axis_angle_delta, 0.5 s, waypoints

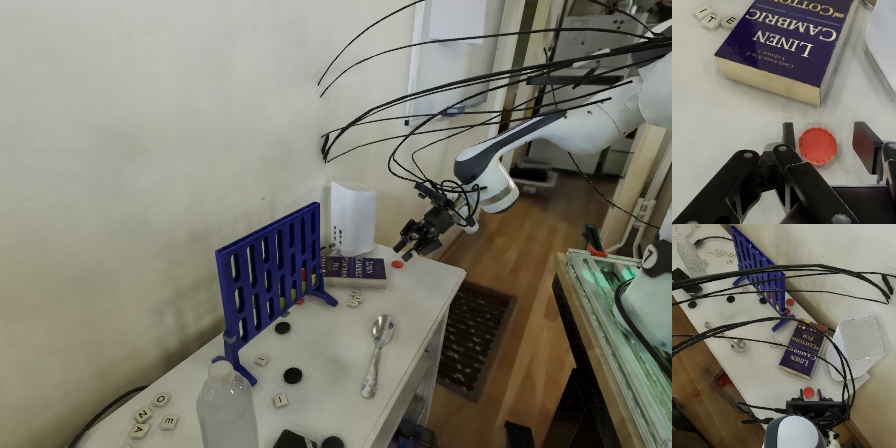R 449 -275 38, 59 49 -64, 64 -77 0, 49. Camera 326 569 503, 32 -85 -42, -93 -36 1

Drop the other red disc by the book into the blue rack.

position: 0.5 0.7 -2.5; rotation: -0.78 0.13 0.61 0.5; gripper: 4.9
